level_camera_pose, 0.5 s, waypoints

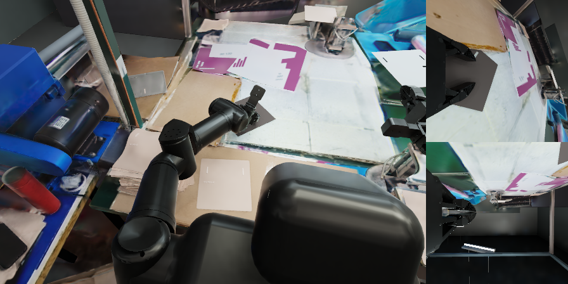R 614 494 603, 8 0 100, 0 -100 0, 2. L 165 783 796, 22 62 75, 86 23 -45, 60. Camera 802, 0 78 62, 100 0 0
R654623401508500600500400500002 L541696449522562575586523455060

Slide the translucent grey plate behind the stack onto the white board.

R654624401508500600500400500000 L550696443529560574583523450060
